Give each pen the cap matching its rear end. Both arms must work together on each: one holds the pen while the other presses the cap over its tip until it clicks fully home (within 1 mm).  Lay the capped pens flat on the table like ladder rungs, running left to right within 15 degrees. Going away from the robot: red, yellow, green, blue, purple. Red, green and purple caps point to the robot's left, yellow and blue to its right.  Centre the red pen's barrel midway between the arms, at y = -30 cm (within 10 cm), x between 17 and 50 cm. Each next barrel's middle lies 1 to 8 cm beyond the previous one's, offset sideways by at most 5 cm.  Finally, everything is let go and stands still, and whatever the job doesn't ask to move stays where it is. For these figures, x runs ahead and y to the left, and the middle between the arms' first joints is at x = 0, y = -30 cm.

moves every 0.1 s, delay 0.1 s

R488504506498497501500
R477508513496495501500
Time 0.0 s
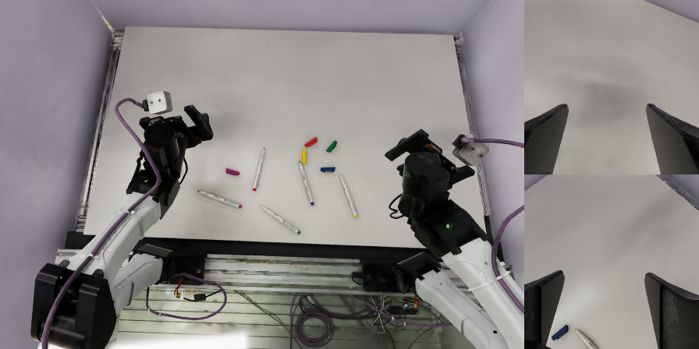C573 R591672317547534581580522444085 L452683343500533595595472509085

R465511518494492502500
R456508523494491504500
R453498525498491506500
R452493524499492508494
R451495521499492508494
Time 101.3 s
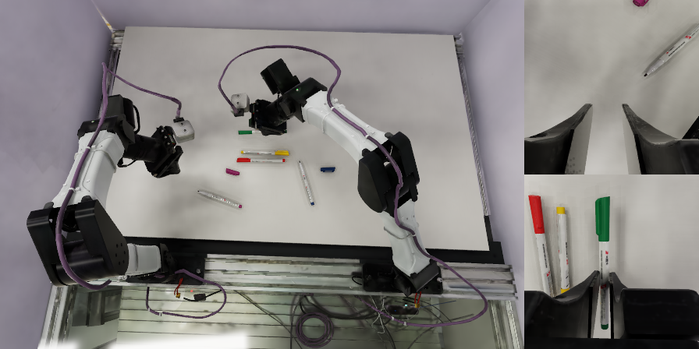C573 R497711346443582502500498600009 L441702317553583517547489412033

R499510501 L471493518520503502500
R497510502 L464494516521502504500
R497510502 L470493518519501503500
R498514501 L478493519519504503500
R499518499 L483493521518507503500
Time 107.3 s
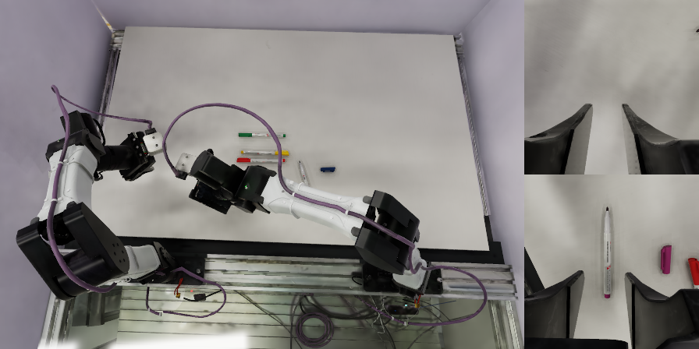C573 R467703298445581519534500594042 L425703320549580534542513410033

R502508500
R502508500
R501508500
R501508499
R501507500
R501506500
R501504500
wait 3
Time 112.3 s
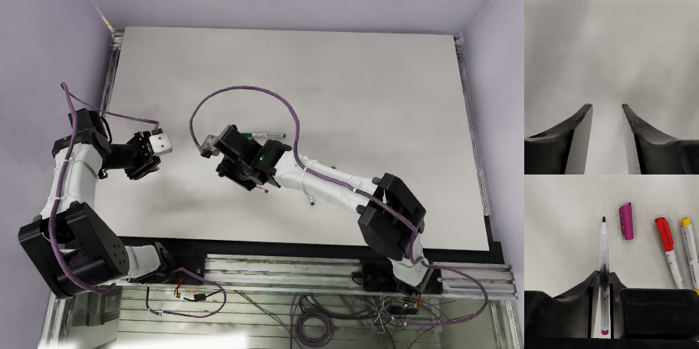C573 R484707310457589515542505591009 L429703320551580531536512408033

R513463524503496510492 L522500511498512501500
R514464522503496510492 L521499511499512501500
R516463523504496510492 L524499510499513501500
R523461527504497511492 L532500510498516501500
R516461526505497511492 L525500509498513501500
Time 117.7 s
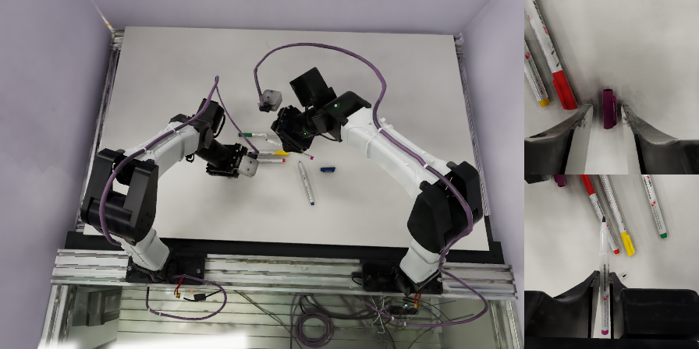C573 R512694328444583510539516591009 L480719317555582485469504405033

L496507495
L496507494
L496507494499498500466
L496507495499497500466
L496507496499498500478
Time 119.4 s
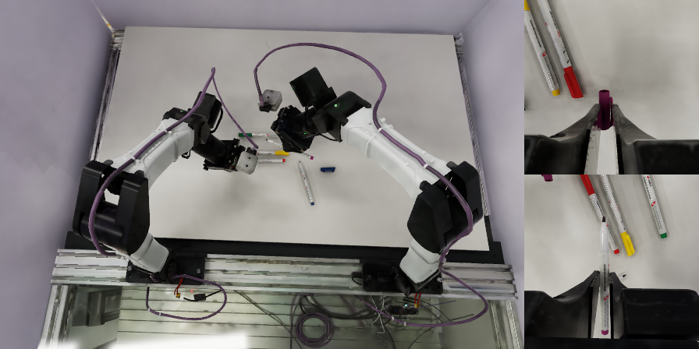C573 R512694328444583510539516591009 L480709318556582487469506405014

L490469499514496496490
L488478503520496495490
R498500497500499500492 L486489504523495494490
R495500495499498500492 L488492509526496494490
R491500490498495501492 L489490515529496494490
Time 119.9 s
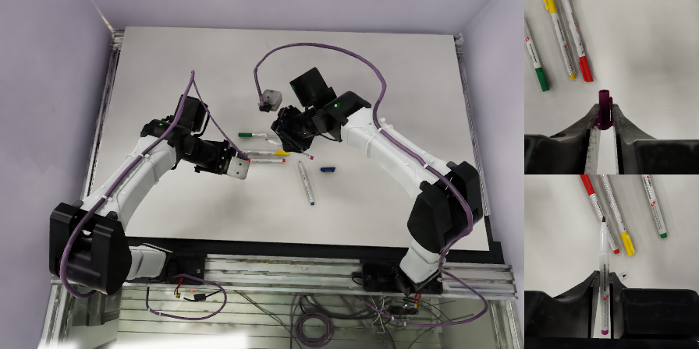C573 R512694328444583510539516591009 L476700316561579505474526407014

R486500486497493501492 L490488518532496494490
R478500476495489502492 L490487518532496494490
R472500469494487503492 L491486517530497495490
R472500466493486504492 L492485517526497496490
R475499470494487504492 L495486516523498497490
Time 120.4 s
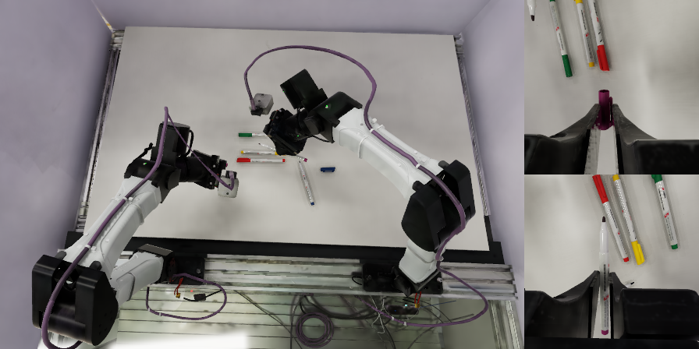C573 R505694323443582503532519593009 L473698317565570529480554418014

R480499476494489504492 L498488512519498497490
R483499481495490503492 L499490510516498498490
R485499482496491503492 L499490509514498498490
R487499483496492502492 L499490508512498498490
R490499484496493502492 L499492507510498498490
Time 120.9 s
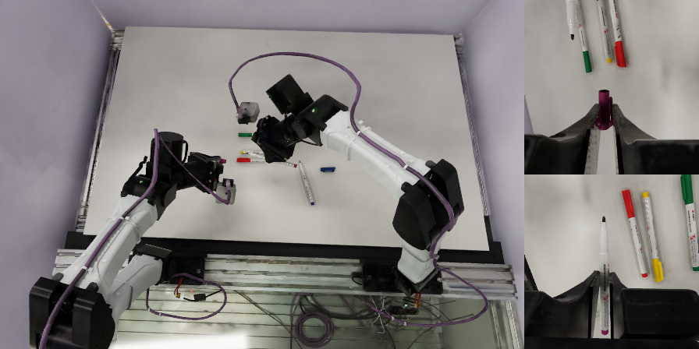C573 R499694319441581496524523594009 L472697318567563540482566427014

R489499486497494502492 L501493506508498499490
R489499488497495502492 L504493505507498499490
R488500488497495502492 L506494504507498499490
R489499489497495502492 L506494503506498498490
R492499489497496502492 L503495504505497498490
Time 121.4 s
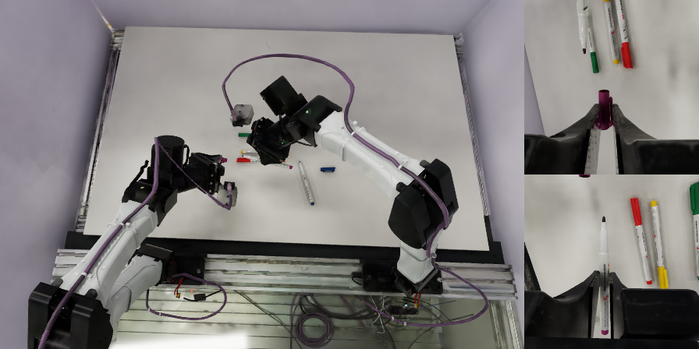C573 R496694318441580494522524595009 L474696318567561543481570431014

R494499489497496501492 L501494505504497498490
R496499489497496501492 L500494505504497498490
R496499490497496501492 L501495504503498498490
R496500490497497501492 L501495503503498498490
R497500491498497501492 L501495503503499498490
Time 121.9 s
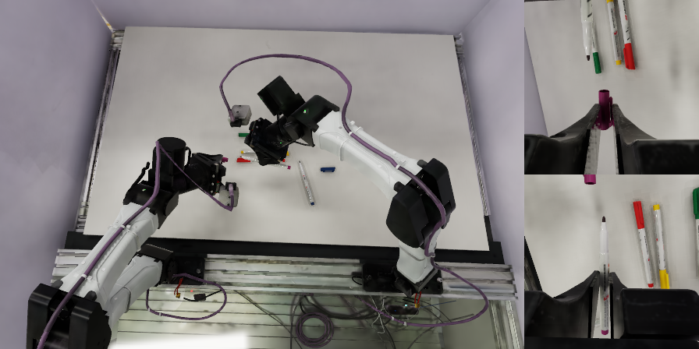C573 R496693318440580492521525595009 L474696319567560545483571431014

R498500493 L500497502
R499500496 L500498502
hold
hold
hold
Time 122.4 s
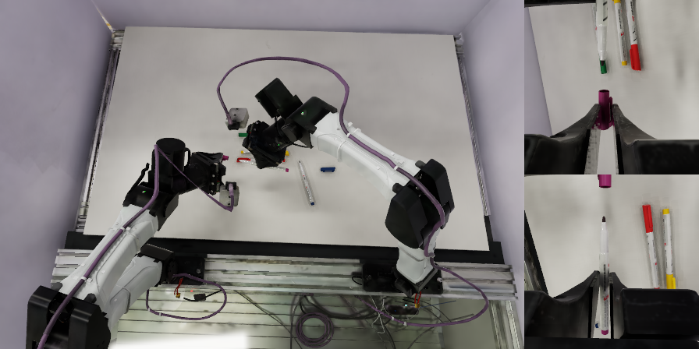C573 R494693316440579490519526595009 L474694320567557547484573433013

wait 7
L501500499
L502499498
L505499498
L508498498
L509498498
L509498499
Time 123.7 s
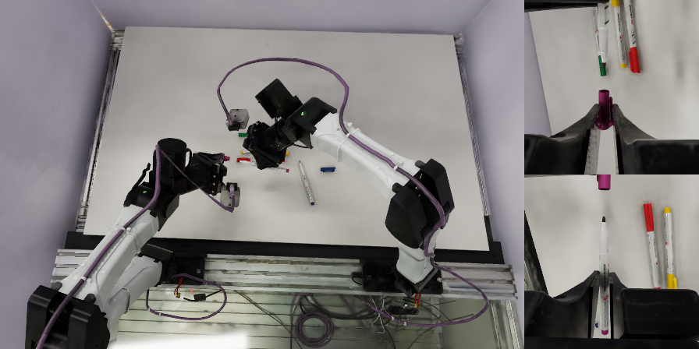C573 R495694315440579489518527595009 L476695319568557545484572433013

L507498501
L507497502501497501490
L507497503502497500490
L504497504502497500490
L501497504502497500490
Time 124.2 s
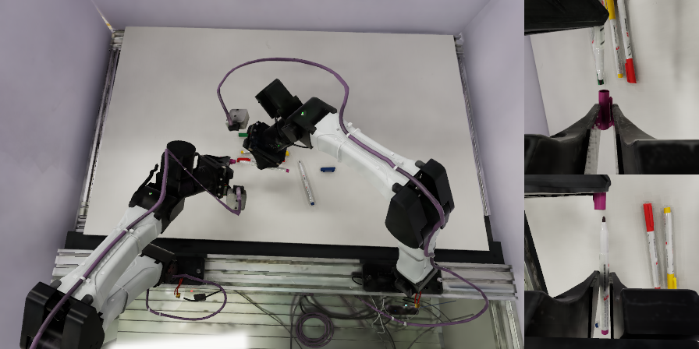C573 R495694315440579489518527595009 L479695317569558544483572433013

L499499504501497501490
L499499503
L499499503
L499499503
L500499502
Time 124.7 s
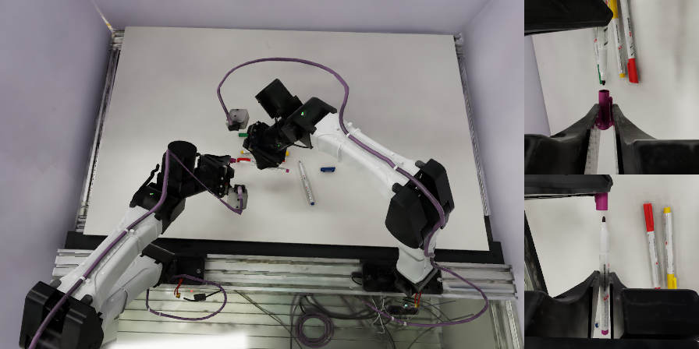C573 R495694315440579489518527595009 L479694318567558546484572433013

L500499502
L500498502
L500499501
hold
hold
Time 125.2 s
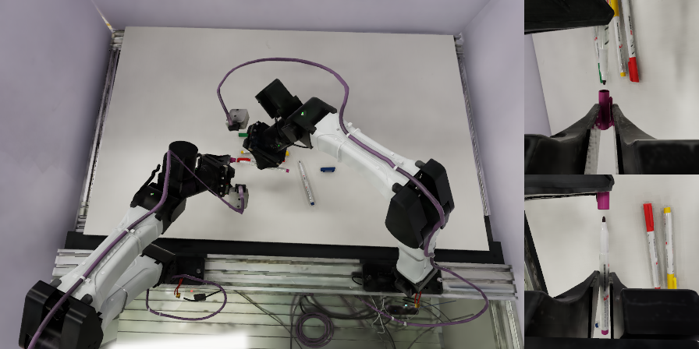C573 R495694315440579489518527595009 L479694318567558547484572433013

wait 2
L501500499
R500498501 L503501499
L506501498
L508501498
L509502498
L512501498
L516500497
L519500496
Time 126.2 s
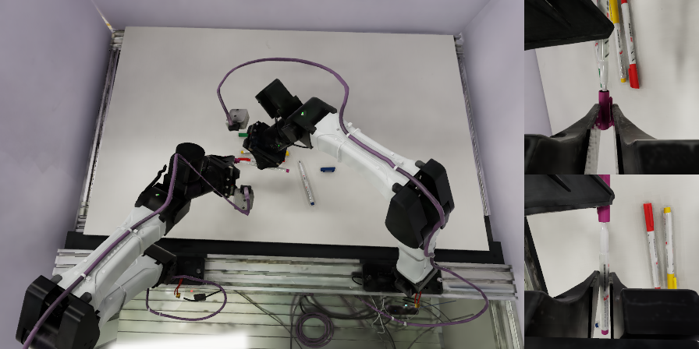C573 R495694315440579489518527595009 L482694317567558547483573433013

R493495502502499503492 L525497495500502498490
R485491504504498506492 L530494493500504496490
R475485506506496510492 L531489492500508494490
R466479508509495514492 L532485490500511492490
R457474510511494518492 L536480489501515490490
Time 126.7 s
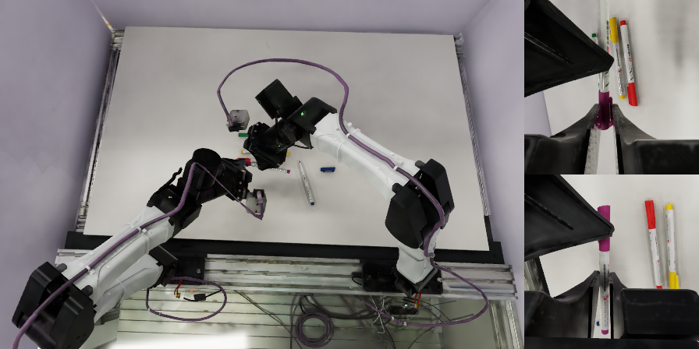C573 R495694315441580489519527595009 L489695316567558547484573433014

R449469511512493522492 L541477487502518488490
R449469511512493522492 L540476487502518488490
R449469510512492522492 L539476486502518488490
R449469510511492522492 L538476486502518489490
R449469510511492522492 L537476486502518489490
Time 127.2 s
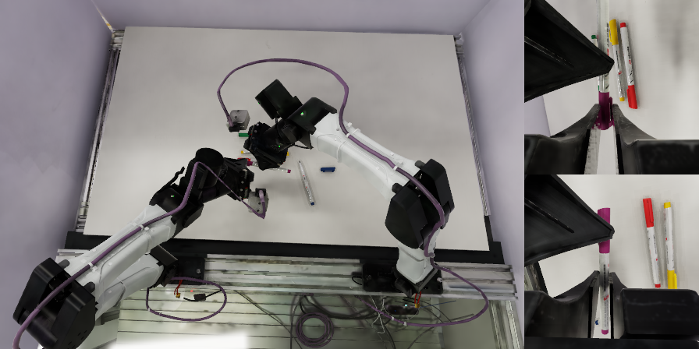C573 R496694315442581490519526595009 L490695316567558546484572433013

R449469510511492522492 L537476486502518489490
R449468510511492522492 L537476486502518488490
R449468509511492523492 L537476486502518489490
R449468509511492523492 L537476486502518489490
R449469509511492522492 L537476486502518488490
R449469509511492522492 L537476485502518488490
R459475508509494518492 L528481489502513491490
R468480506506495515492 L520484491501510493490
R475484505505496512492 L514488493501508495490
R475484505505496512492 L514488493501508495490
R480487504504497510492 L509490495501506496490
R484489503503498508492 L506492496500504497490
R487491503502498507492 L503494497500503498490
R490493502501499506492 L501495497500502499490
R492494502501499504492 L499496498500501500490
R495496502500499503492 L496497499500500500490
R497497501499500502492 L494498500500499501490
R500499501 L492499500500498501490
L493499500
L494500500
L494500500
L494500500
L494500500
L494500500
L494500499
L495500500
L497501500
R503501499 L498502500
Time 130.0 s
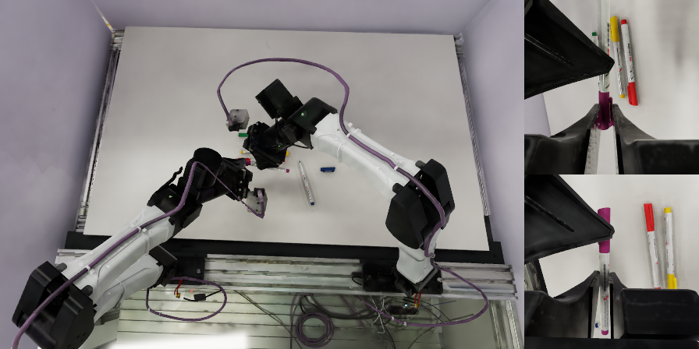C573 R495694315440579489518526595009 L489694316566558547485573433013

R503502499 L499502500
R503502499 L499502500
R503502499 L499502500
R503502499 L499502499
R503502499 L499502499
R503502499 L499502499
R503502499 L499502499
R503502499 L499502499
R501500499 L501501499499501501521
R498499499500500499492 L503500498499501500521
L503500498499501500520
R495498502 L504498499
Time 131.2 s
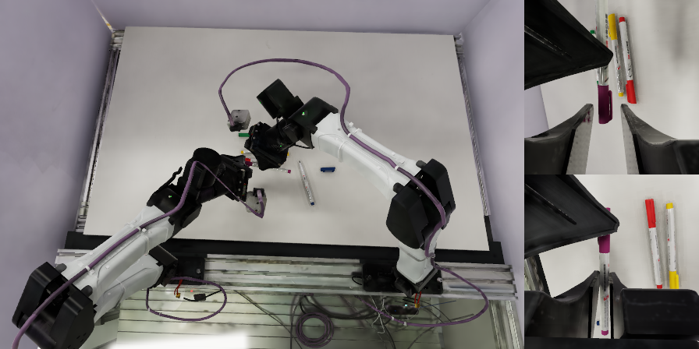C573 R496694314441580488519528594009 L488695316566559547484572432033

R492497503502499502492 L493491498
R491496503503499503492 L481485497
R490499516507498503492 L477481496499500498500
R489502529511497504492 L483480493496500497500
R487505544515496504492 L497486491494503497500
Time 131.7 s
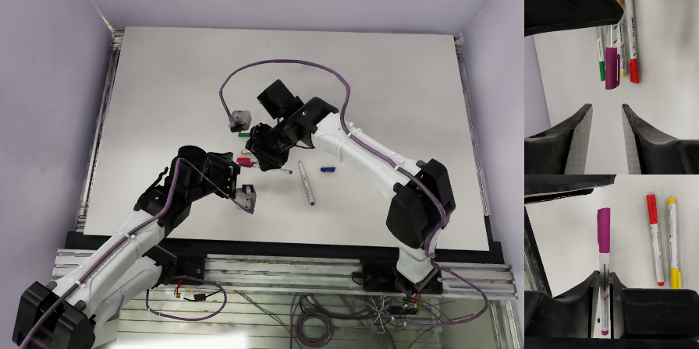C573 R497694315442581489518527595009 L478693316562560551488571431034

R484508555518495504492 L504487493495504497500
R481512558519495503492 L507485496498504496500
R483517556519494502492 L509485498500504495500
R484516555519493502492 L510483500501504495500
R484513554519493502492 L511483502502505495500
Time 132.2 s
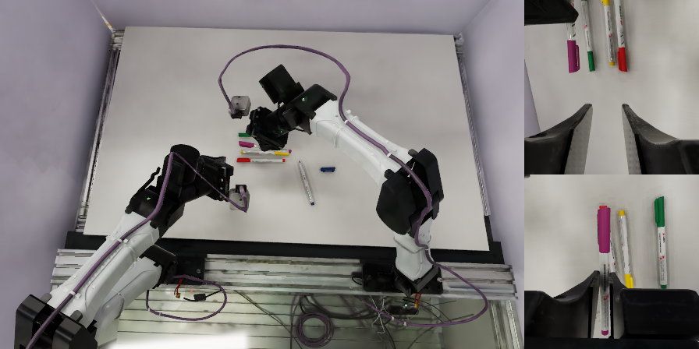C573 R496698331442581500514510598009 L476694314560564548488566426034

R485509544516495502492 L512483502502505495500
R486508539515496502492 L512482503503505495500
R487507534513496502492 L513481503503505495500
R486507534512496502492 L511483503503504496500
R486507532511496502492 L508490502502503497500
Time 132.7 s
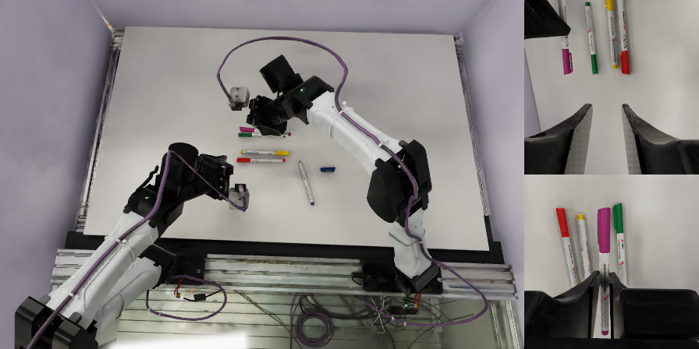C573 R496700343442581508509497600009 L478690315564561547488568427034

R488508528510497502492 L505497500
R489508524509498502492 L502501499
R488506523508498502492
R487506522508498502492
R487506522507498502492
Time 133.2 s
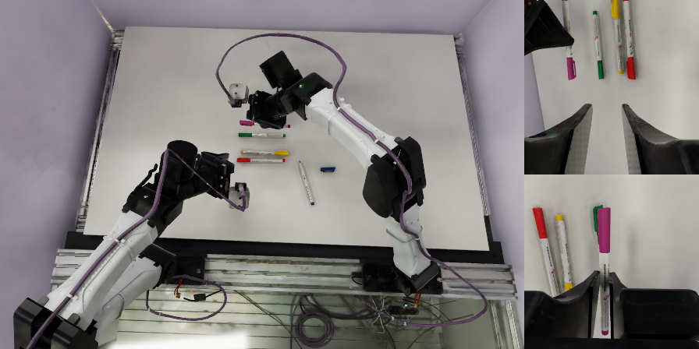C573 R496701348443581511507491599009 L479689315565560546488568428034

R489507521507498502492
R489506518506499502492
R489505515505499502492
R488504513504499502492
R487504512504499503492
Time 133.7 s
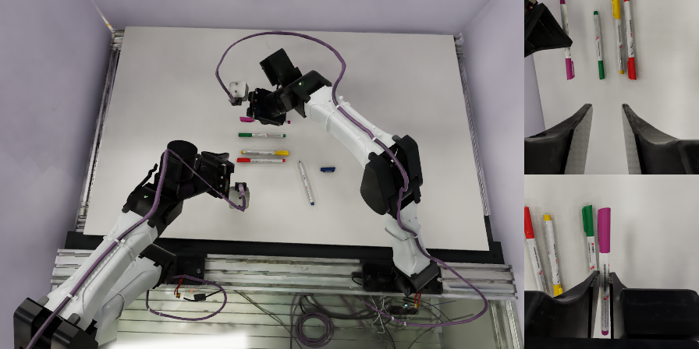C573 R496701351443581513506488599009 L479689315565560546488568428034

R488505511504499502492 L499502500
R489506509503500502492 L499502499
R490505509503500502492 L499503499
R493503507503500502492 L499503499
R495499504 L499502499
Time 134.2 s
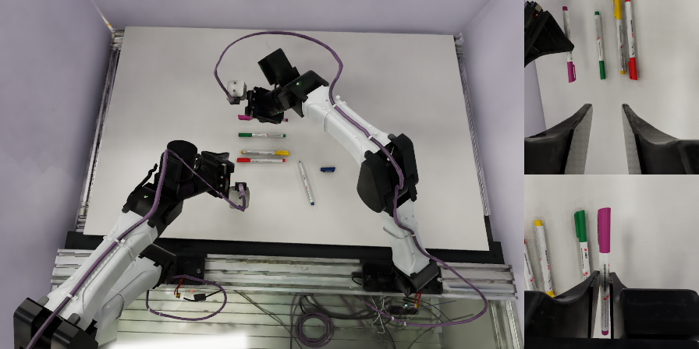C573 R495704353442581514506487599009 L479689315565560547488569428034

R497496502 L499503499
R498497500 L499502499
R499498499 L499502499
R500498498 L499502499
R500499498 L499502500
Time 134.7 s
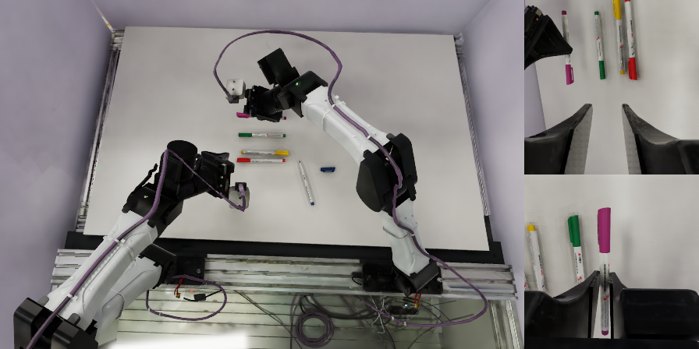C573 R494703354441579516506485599009 L479689315565560546488569428034

R500499498
R500499498
R500499498
R500498498
R500499498
R500499498
R500499498
R501501509502499499492
R501504519506498498492
R501511529509497498492
R504525536510497496492
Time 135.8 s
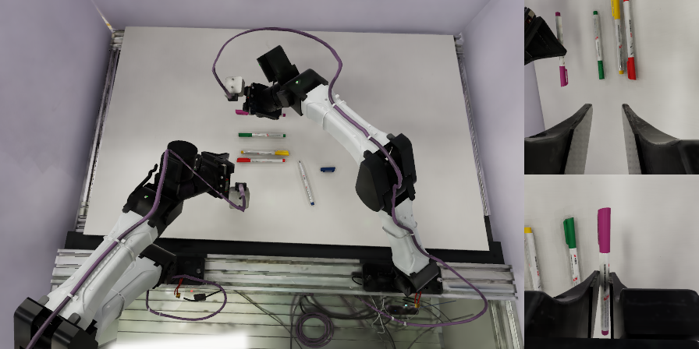C573 R492700358440578519505479598009 L479689315565560546488568428034

R507540530507498496492 L501500500499499500500
R507545525505499496492 L502500500
R507540518504500498492 L503501501496497499500
R505535512 L504501501493495499500
R505533507 L507501503488490497500
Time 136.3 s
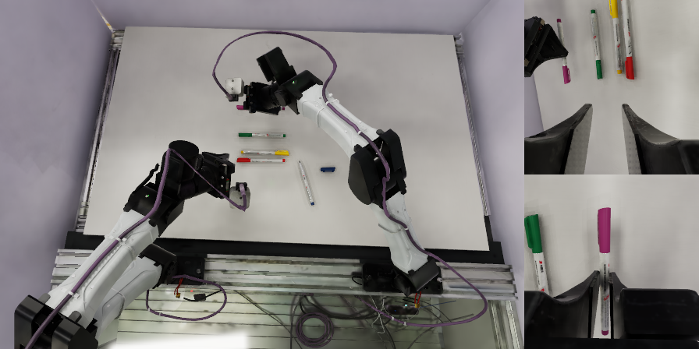C573 R493710364443578523502473596009 L479691315564562545488566426034

R505531505 L509498505485486496500
R505528505 L511494507483482495500
R505526504 L511493507482479495500
R506525503 L511495505481477495500
R507524502 L510498503481475495500
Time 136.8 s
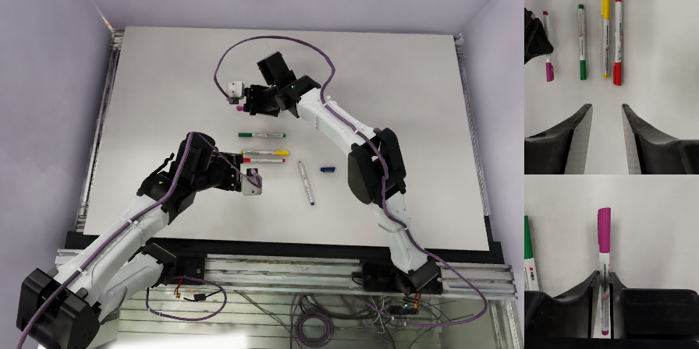C573 R493713365442577525502471596009 L482693316559569542500552415034

R508523501498500498514 L511498502481474496505
R508523501497500498514 L511498501481474496505
R508521500497500498512 L512497501482473497500
R506516499497500498500 L512498501483472497500
R505497499 L513498500484471497500
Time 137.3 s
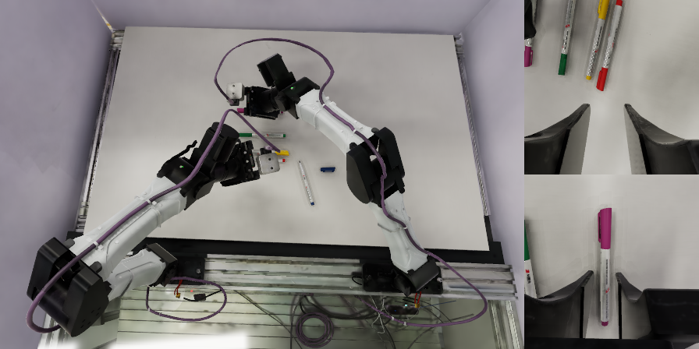C573 R493716365442578524501472596022 L487696316549578540524532408038

R503477499 L514499500485471498500
R506462499 L514498500487472498500
R509448500500501500500 L514497500489473498500
R510447501 L511495500491476498500
R524453501500502500500 L511495500492476499500
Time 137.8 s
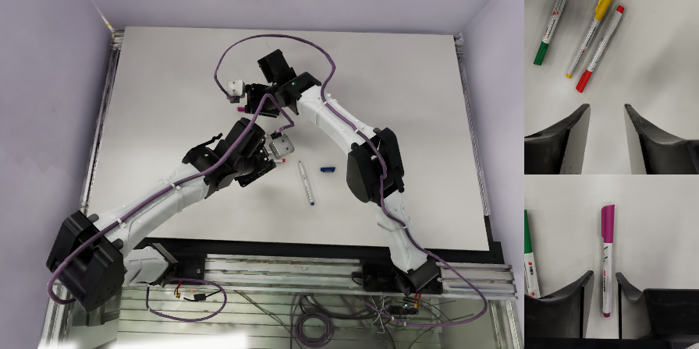C573 R495711365444580523501474596022 L493699315537585538551515415038

R536456501500503500500 L513495500493476499500
R539460501 L513495500494479499500
R545466500501503500500 L513496500495479499500
R545472498501502500500 L511496500496479500500
R545481495500502500500 L513495501497478500500
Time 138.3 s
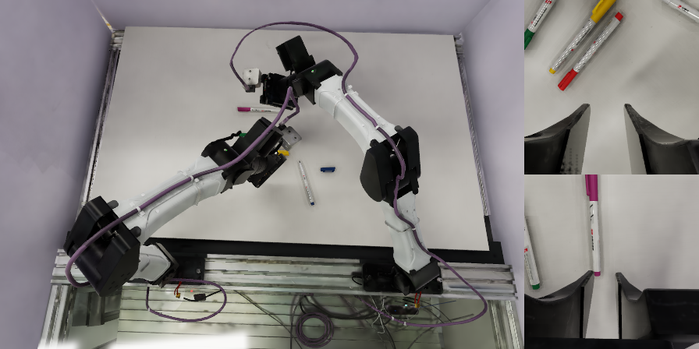C573 R509705367448582524506475597022 L498700315528588538568509428038

R531481497 L510494501498483500500
R530479498503501503500 L510494501498482500500
R531477498504500504500 L510494501498481500500
R538478495504501504500 L514495502499480500500
R527474497504500504500 L511495501499484500500
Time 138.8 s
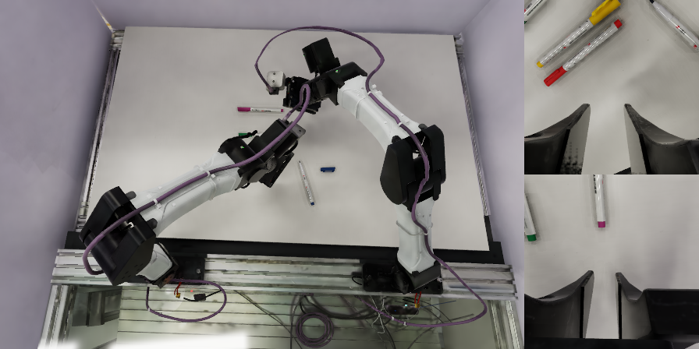C573 R523707364452584524509478597022 L502701314522590538579507439038

R529475498505501504504 L511495500500483500500
R530477496504501504500 L511494501500481500500
R536482489502501503500 L514494502501479501500
R527481492503500504500 L512494502501483501500
R529480493504501504500 L510495501502483501505
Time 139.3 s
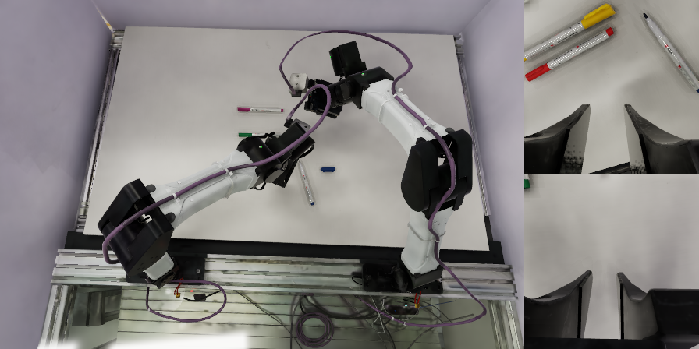C573 R540706362454585526514478597025 L508703313514591540589505455038

R530481491504501504500 L510495501502481501505
R535483486502501503500 L513495501503479501500
R526482489503500503500 L511495502503483501500
R527483488503500503500 L510495501504483501500
R529485484502501503500 L510495501504482501500
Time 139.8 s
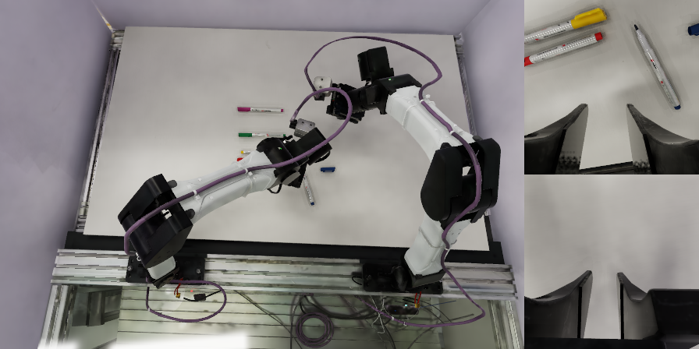C573 R554705358455585529518477596025 L513704312508591541595505471043

R533488479501501503500 L514494502505480500500
R525486484502500503500 L512494502505483500500
R527486484503501503505 L510495501505483501500
R526487481502501503505 L510495502506482501500
R530490474501501503500 L514495502507480501500
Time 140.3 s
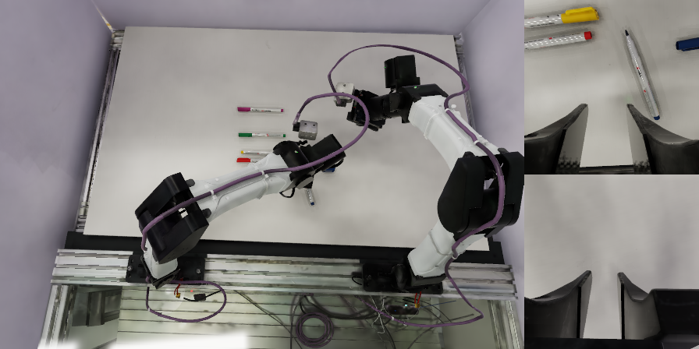C573 R566705351457585530522478595029 L519705312502590544599505488043

R522488479501501504500 L510495502507483501500
R524488478502501504500 L509495501507483501500
R523490474501501504500 L508494502508483501500
R524493468500501503500 L511494503509482500500
R519492474501501503500 L509494502509485501500
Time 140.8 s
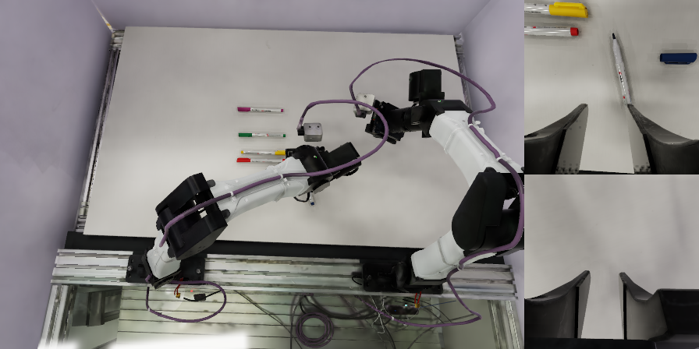C573 R577705344458585532527478594029 L525707311496588548600503503043

R516492477501501503500 L505494501508487501500
R511493477500500504500 L501492503507489502500
R508495477499500504500 L500491504507491502500
R506494479499500504500 L499491505506492502500
R505494480499500504500 L498492503506494503500
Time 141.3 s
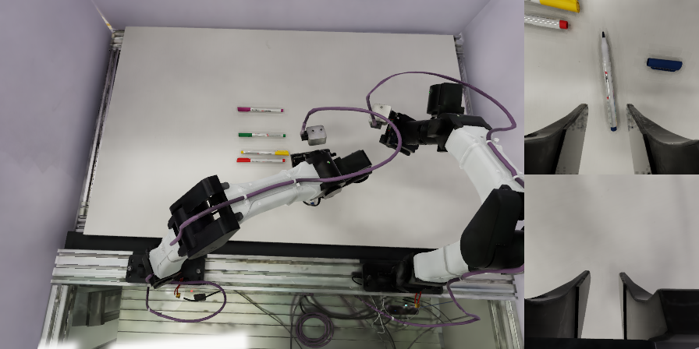C573 R585704337460585535531476592029 L529707310492586551599500515043

R502495481499499504500 L498492503505495503500
R501496482498499504500 L498492503505495503500
R500495483498499504500 L498491503505496503500
R500495483498500504500 L498492503505496503500
R500496482498500504500 L498492502505496503500
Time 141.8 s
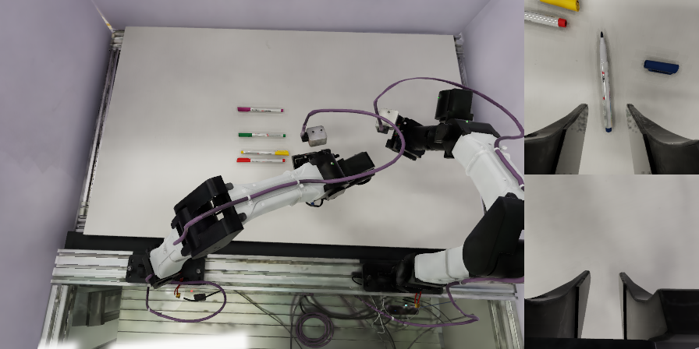C573 R588704334460584536532476592029 L530708310491585552598499518043

R498496484498500504500 L498492502505497503500
R496496487498499504500 L497491503505497503500
R494496489498499504500 L496491503504498503500
R494496489498498504500 L495491504504498503500
R494496489498499504500 L496491504504498503500
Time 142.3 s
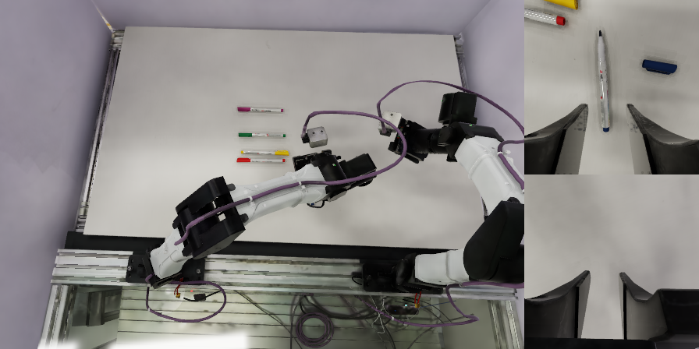C573 R589704332461584536533476591029 L530708310490585553598499519043

R494496489498499504500 L496492503504498503500
R495496491499499503500 L497495502503499502500
R496497494 L497499500
R498499497 L498501499
R499501498
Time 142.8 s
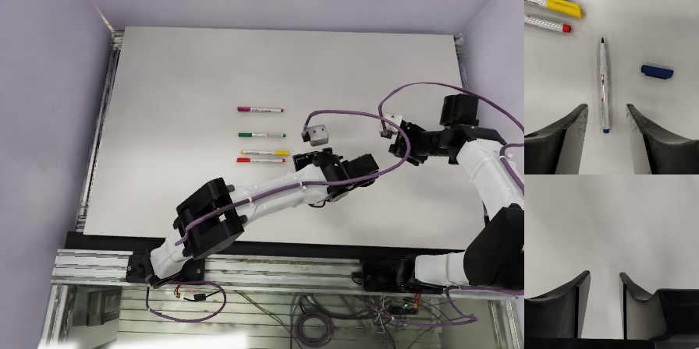C573 R588702330457583535532478592029 L530705311488582556598500521043

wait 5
L499502499
L499502499
L499502499
L499502499
L497509501499499501500
L495516503
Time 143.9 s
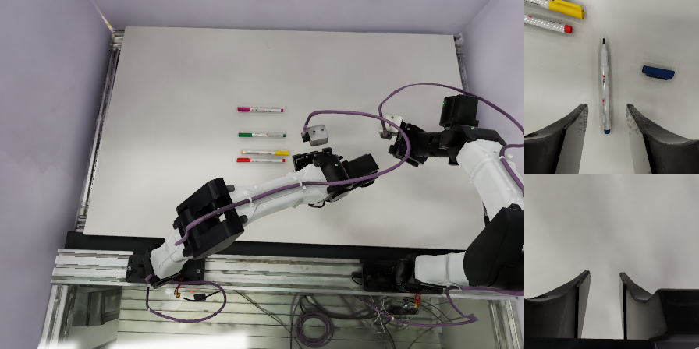C573 R587703329457583535532478592029 L530705311488582556598500521043

L495526504499498500490
L497533507499497499490
L500532508500497498490
L503528508501497497500
L503520508501497496500
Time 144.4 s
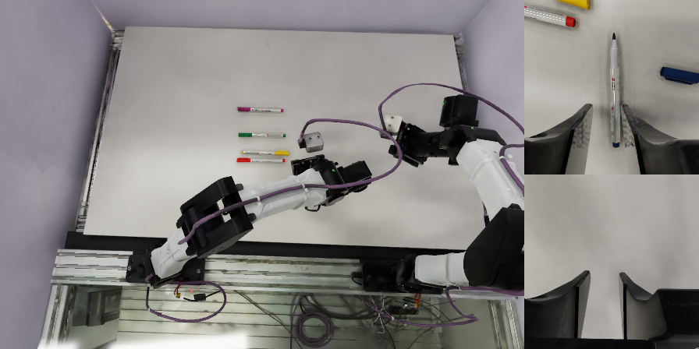C573 R587703329457583535532478592029 L527716310484582554598505521031

L504514509501497496500
L504509508501498496500
L503507508501498497500
L501507505501498497500
L500506503
